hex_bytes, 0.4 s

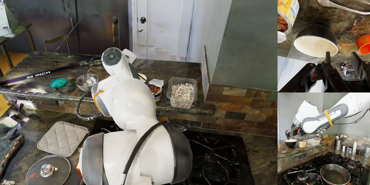R -69 598 879, 7 73 68, -99 15 -5, 40. Camera 882, 0 61 79, 100 0 0

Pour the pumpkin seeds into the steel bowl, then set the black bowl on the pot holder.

7D87FB8668257E77F88B8
